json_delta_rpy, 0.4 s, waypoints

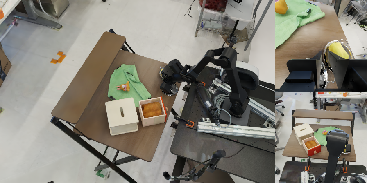R 427 -96 35, 65 -24 -73, -11 -97 22, 16. Camera 214 801 1297, 21 -50 -84, -92 -39 0

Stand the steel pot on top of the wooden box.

{"arm": {"position": {"x": 4.1, "y": -1.5, "z": -11.9}, "rotation": {"roll": -0.1, "pitch": -0.1, "yaw": 0.1}}}
